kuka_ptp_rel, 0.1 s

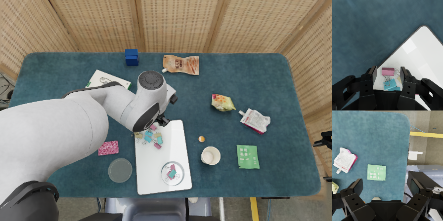R joints -27 -31 -10 -146 -5 115 7, 299 -485 302, 0 0 -100, -100 -8 0, 85. L joints -5 20 -21 -129 11 147 -40, 484 7 69, -2 -2 -100, -62 -79 2, 43. Camera 218 -25 869, 36 -1 -93, 3 -100 2

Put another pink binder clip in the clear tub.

L: PTP_REL {A1 -0.63, A2 1.04, A3 0.68, A4 0.20, A5 1.06, A6 0.79, A7 -0.64}
L: GRIP(43.2)
